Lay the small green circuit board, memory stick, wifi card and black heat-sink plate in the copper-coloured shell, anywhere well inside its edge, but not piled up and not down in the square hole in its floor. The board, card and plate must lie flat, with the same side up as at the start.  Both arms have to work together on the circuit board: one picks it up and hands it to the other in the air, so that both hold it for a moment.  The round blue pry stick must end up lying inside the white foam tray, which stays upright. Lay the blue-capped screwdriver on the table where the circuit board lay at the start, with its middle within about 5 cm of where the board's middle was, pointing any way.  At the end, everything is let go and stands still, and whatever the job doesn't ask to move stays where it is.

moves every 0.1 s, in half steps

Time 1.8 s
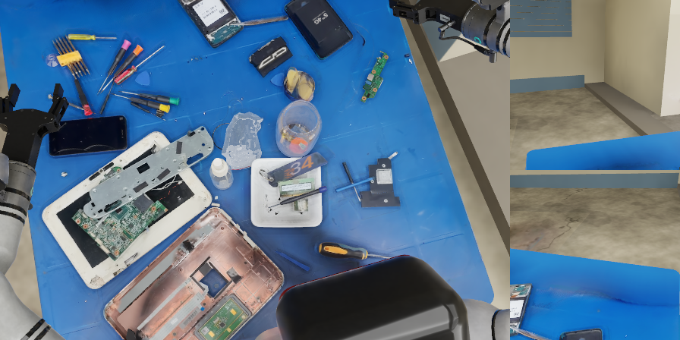C576 R565692372455559567585504553064e602671272 L414690329501527596600499499065e450680214

R500506500500488492500
R501512498502476484500
R502518499502462476500
R501526496503450468500
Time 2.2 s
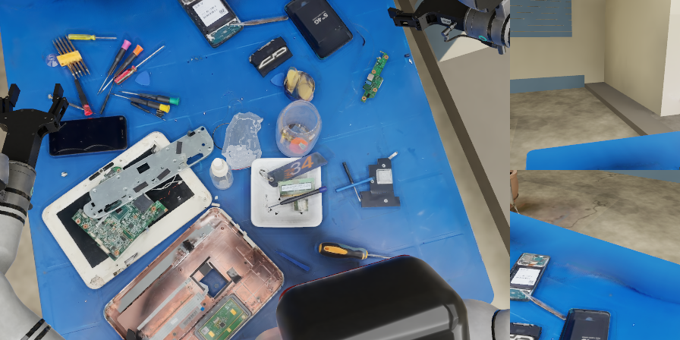C576 R564697371450565557570491571064e606665277 L414690329501527596600499499065e450680214

R504524499504444464500
R504524499502444463500
R504522501502444463495
R502522501504444464495
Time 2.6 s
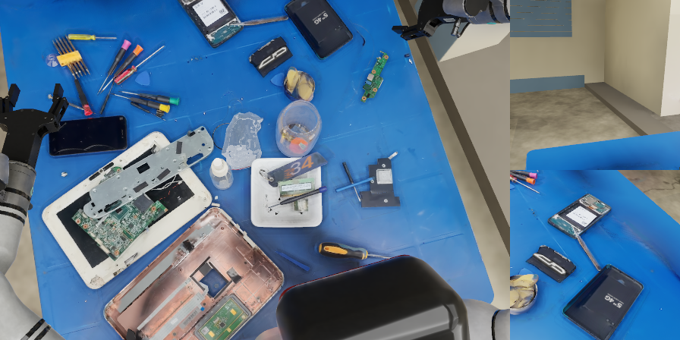C576 R565704370450579536528475593061e606652289 L414690329501527596600499499065e450680214

R502520501504444464495
R500522500504444464500
R499520504506446462500
R501522504509446461500
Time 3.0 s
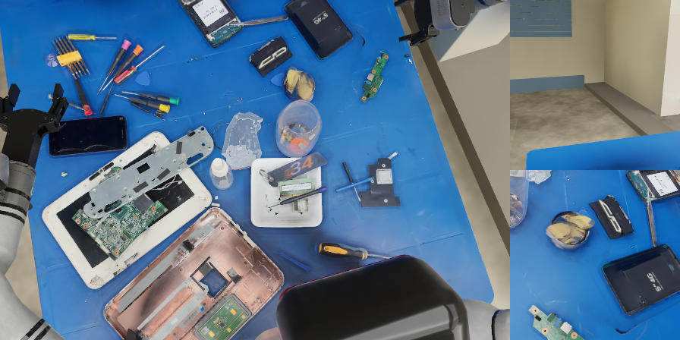C576 R567711369463591520479471593058e596638299 L414690329501527596600499499065e450680214

R499522504513446460500
R498524501515448461500e459496507
R499532498511444459495
R501534496509444459495e455502504
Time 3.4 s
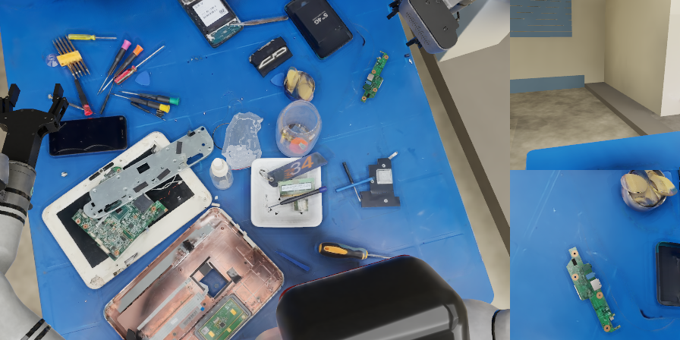C576 R568717369484597518436476573055e586635302 L414690329501527596600499499065e450680214

R496526501509446461500
R498530499506446462500
R498522499505460472500
R496514499503474480500e486512496
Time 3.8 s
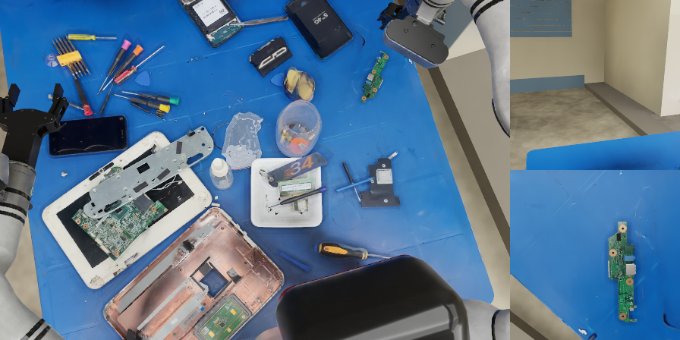C576 R568721369501598520412492546054e580636302 L414690329501527596600499499065e450680214

R501510496501488490500
R496502499
hold
hold
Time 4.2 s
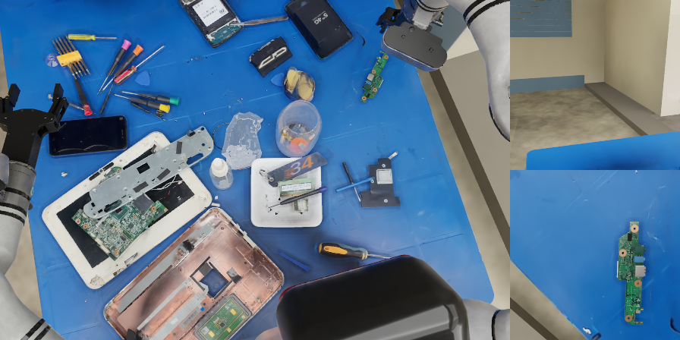C576 R568722369503598520410494543054e580637301 L414690329501527596600499499065e450680214

hold
hold
R492510483496500499488
R482520466492500498488
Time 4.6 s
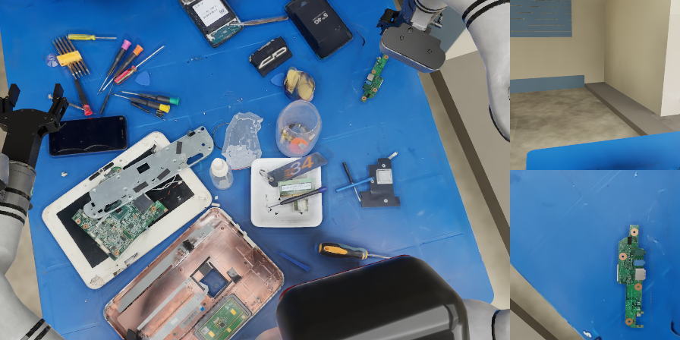C576 R567723367503598519410495544046e580639301 L414690329501527596600499499065e450680214

R469538438488500499493
R461548417486500498500
R470558428486500498500
R480562451490500499500
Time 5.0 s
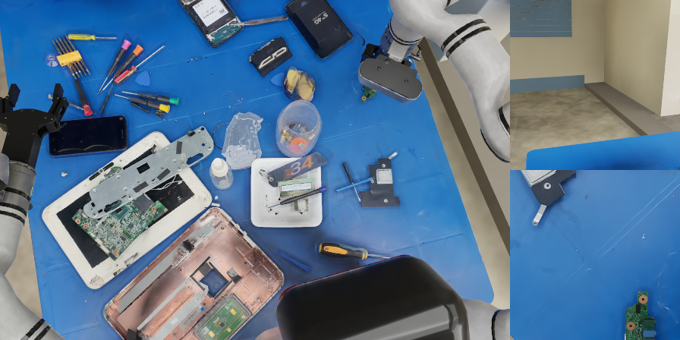C576 R561731354504599511411499545042e580646298 L414690329501527596600499499065e450680214

R489548478
R494536490
R498518499
R498510501
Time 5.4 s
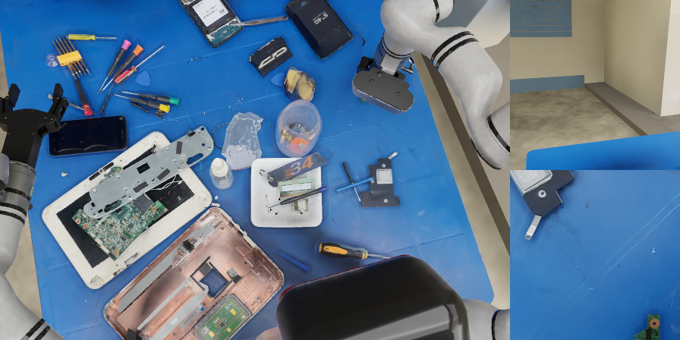C576 R560739351504600509411500546042e578649297 L414690329501527596600499499065e450680214

R498506501
R498506499
R498506501
R498508499
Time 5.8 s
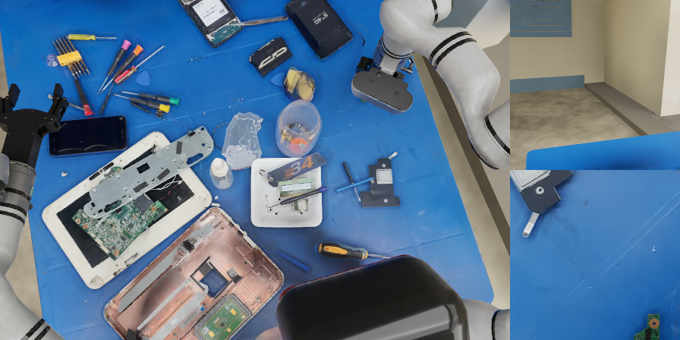C576 R560740352505599509411500545042e577649297 L414690329501527596600499499065e450680214

R498508499
R498512499
R499512498500498500492
R500500500500500500492
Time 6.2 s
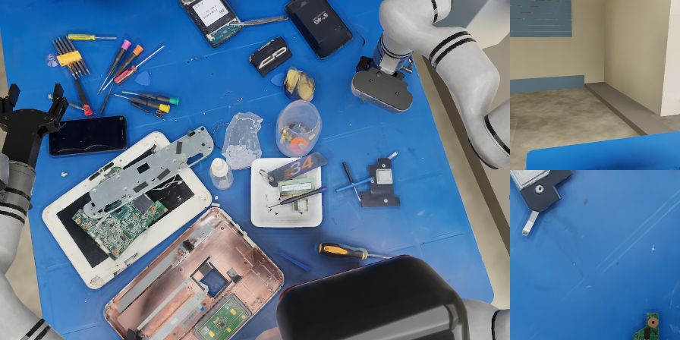C576 R560739352505599509411500545037e577648297 L414690329501527596600499499065e450680214

R500500500500500500495
R501494502
R498492501
R499496502
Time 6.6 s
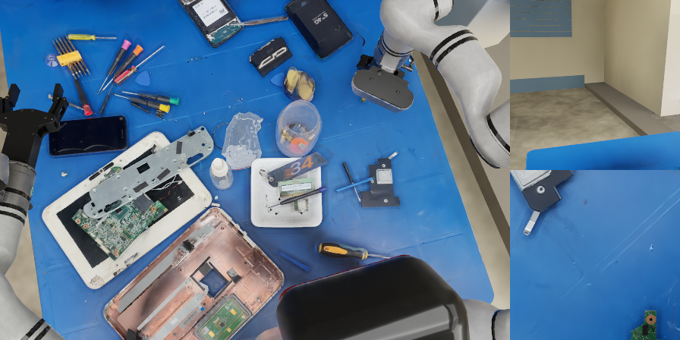C576 R560738352505599509411500545034e578648297 L414690329501527596600499499065e450680214

hold
hold
R498504499
R499510498
R499508498500498500493
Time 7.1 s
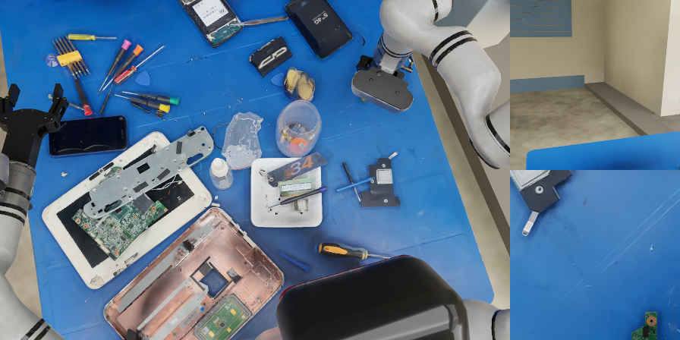C576 R560739352504599509411500545033e578649297 L414690329501527596600499499065e450680214

R501504498500498500493
hold
hold
hold
hold
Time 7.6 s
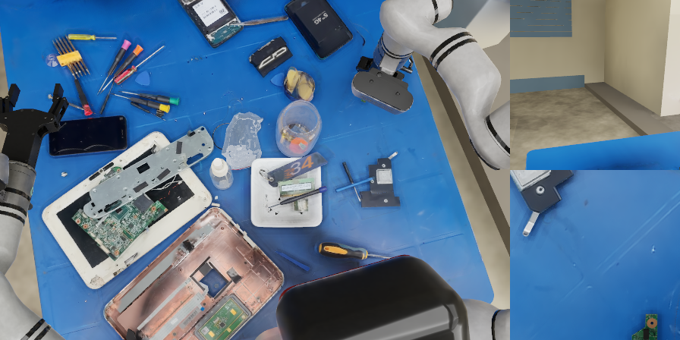C576 R559739352504599509410500545028e578649297 L414690329501527596600499499065e450680214

R500500500500500500486
R500500500500500500486
R500500500500500500488
R500500500500500500488
R500500500500500500488
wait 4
R500476500
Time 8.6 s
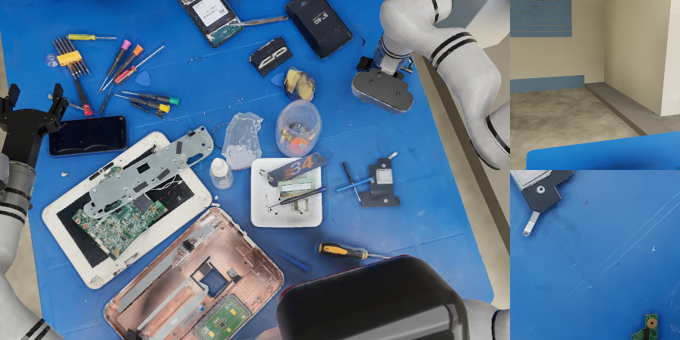C576 R560739352504599509410500545027e578649297 L414690329501527596600499499065e450680214

R500452500
R496434493499520502490
R491428481496538505490 Le486496484
R484438475495552509490 Le482496481
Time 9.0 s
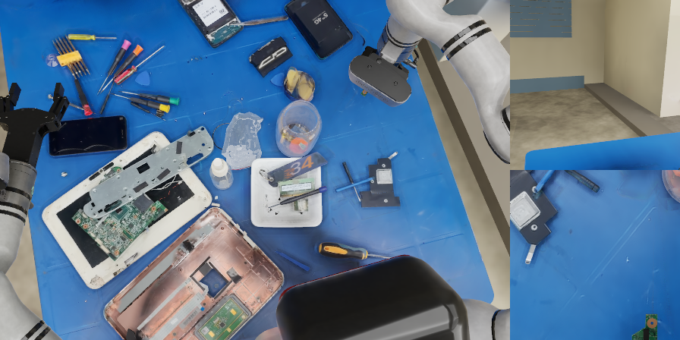C576 R558726349503600507421498562027e582647298 L414689329501527596600499499065e449680213

R481450470494564513490
R478458465494566513490
R481460464492566512490
R481460464492566512490 Le482494483
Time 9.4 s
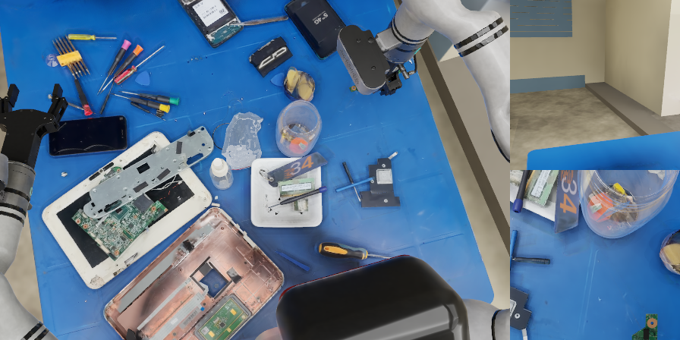C576 R553716342496600503463496593027e584648297 L414690329501527596600499499065e448680212

R479460463495568511490 Le481494480
R477462463495566511490 L495500496
R476464460492564512490
R474468458491566510490
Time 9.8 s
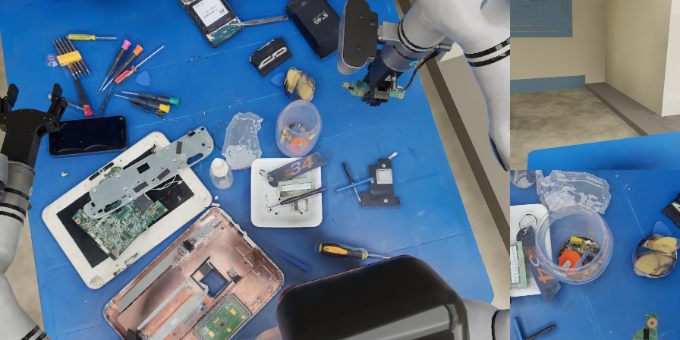C576 R548708334489599502515499599027e584651296 L413690329501527596600499499065e446679210

R470470457488566505490
R468472452482564499490e473488507 L524498490493506502500e480492474
R462472450479562494490e470476512 L543498479488510505500e476490466
R464472451477560492490 L569498459478518513500
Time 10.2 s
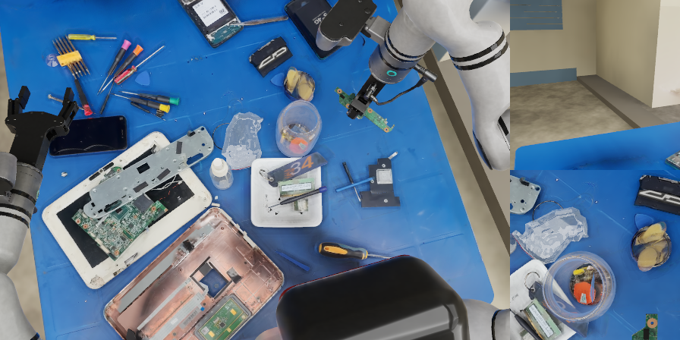C576 R543703325490599496557509581027e579650296 L419689327504530595600500496065e444678207

R462474448477562494490 L594500445469524514500
R458478447477562494490 L605496442469528516493
R458480449477562494490 L603500441467528516493
R456480455479562494490 L605498442467528516492
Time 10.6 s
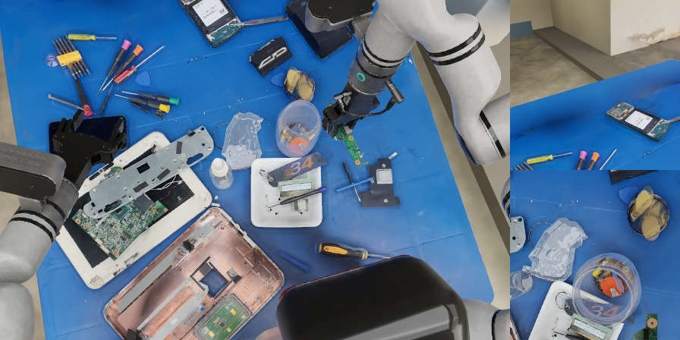C576 R533698314489598482592516535027e572647297 L443688313519555581597505474058e436673206

R455482461479562494490 L607494442469530516500
R447486467477562494490 L607494442467532516495
R442490470477562494490 L608492445467532516500
R437494479477562494490e479488500 L608488445467532516495
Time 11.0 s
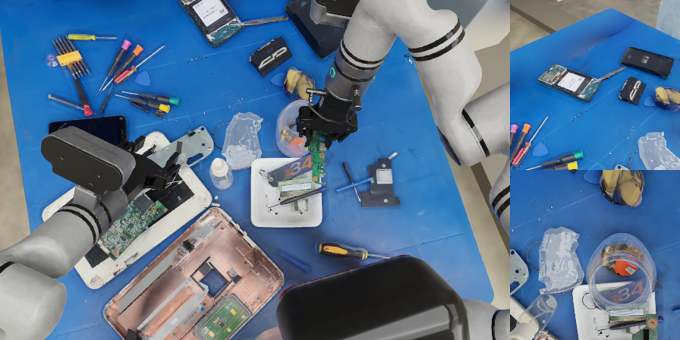C576 R523696307484595472598512485027e566645297 L466687301528575560589504454052e427664222

R434496482477564494490e485486502 L609488443467534516500
R434494490478564496490 L606488446472532517495
R434498490478560496490 L604490448476528518500
R448500492485544496490 L580490460482522514500
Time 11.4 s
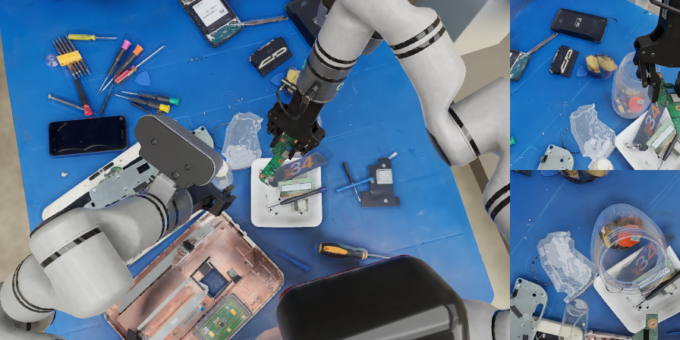C576 R510695305474591467581502441027e562644297 L487685290529588537578501438046e430651246

R462498494490530497490 L557492472487518509500e514440556
R482498497494514498490 L527498485493508504500e494458521
R494500498e507496504 L504498499
Re511498505
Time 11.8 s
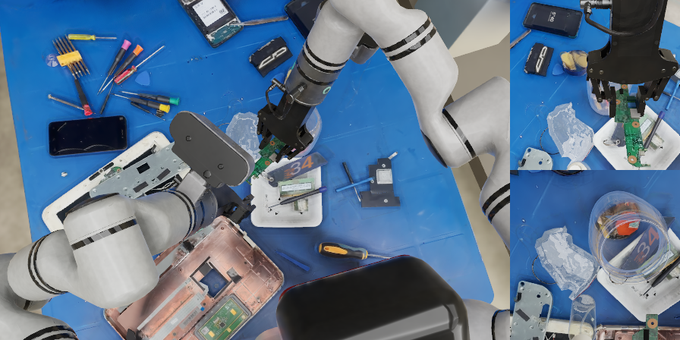C576 R506695304472590467575499434027e561643296 L492684287528590532574500433046e432645253

hold
hold
hold
hold
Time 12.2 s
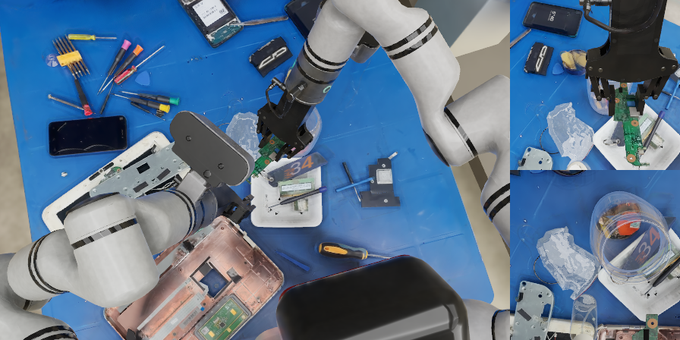C576 R506695304471590467575499434027e561643296 L492684287528591532575500433046e432645253

hold
L513512514500500500495
L523524529500500500495
L536530537501502498494
L540534542e522510510
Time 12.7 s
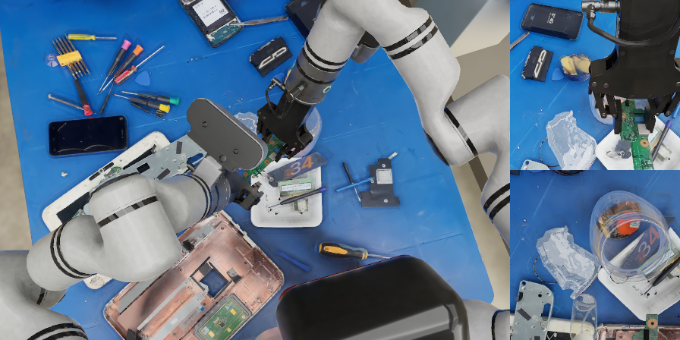C576 R506695304471590467575499434027e561643297 L497690293528591532574500433040e435647254

L536528535e522506512
L528518528
L517508513499500498486
L508502502499500498486
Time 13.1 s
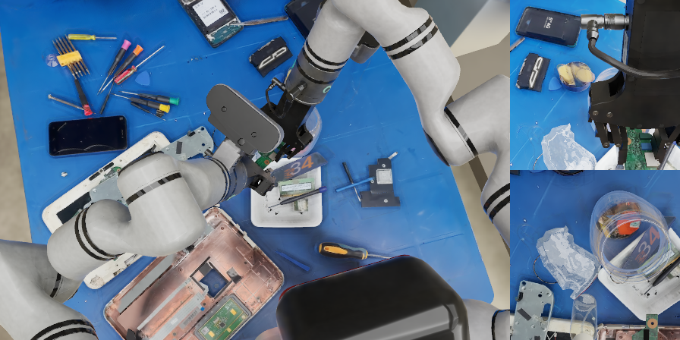C576 R506695304471590467575499434027e561643297 L501693298529591531574500433030e438648256

L504498499500500500491
L504498499
hold
hold
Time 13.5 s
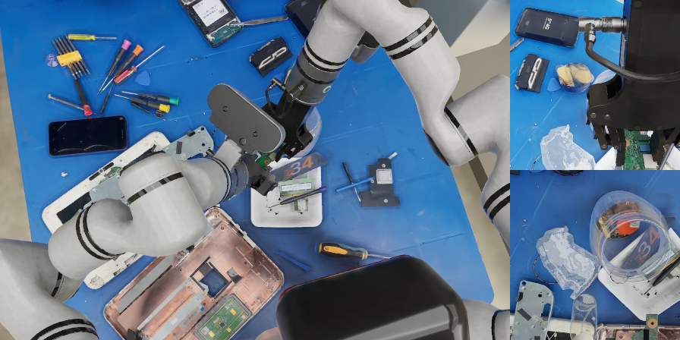C576 R506695304471590467575499434027e561643297 L501693298529590531574499433025e438648256

hold
L500500500500500500484
L500500500500500500484
L500500500500500500491
